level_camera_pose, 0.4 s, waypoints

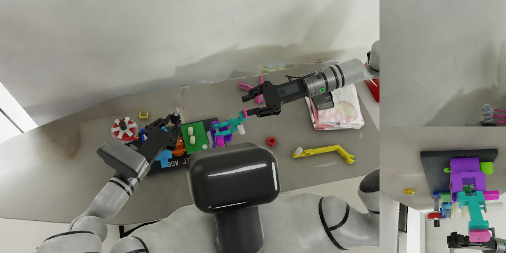R 149 683 430, -94 27 -21, 22 1 -98, 34. L -44 720 402, 51 14 85, 85 7 -52, 22. Camera 870, 0 88 48, 100 0 0
R537671358406527479522501402034 L489680350551514585585507448022

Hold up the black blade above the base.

R537671358406527479521500402033 L501675349548500588588500452000
